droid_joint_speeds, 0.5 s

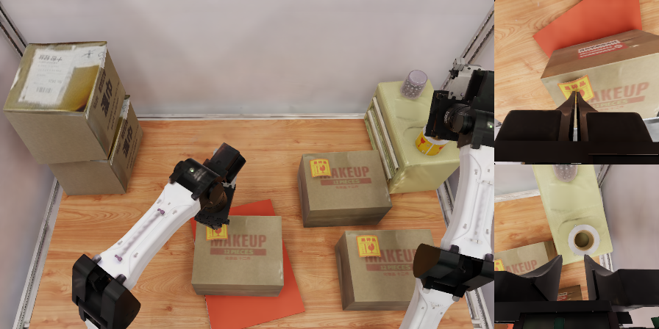R joints -15 128 153 -70 -3 -5, 511 -440 291, 69 -14 -71, -16 -99 3, 37. L joints -35 114 111 -75 -4 -21, 324 76 163, 21 -6 -98, -24 -97 1, 0. Camera -6 -5 1027, 49 1 -87, 0 -100 -1

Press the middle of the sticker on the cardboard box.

[0.00, 0.00, 0.00, 0.00, 0.00, 0.00, 0.56, 0.00, 0.00, -0.07, 0.04, 0.00, 0.01, 1.00]
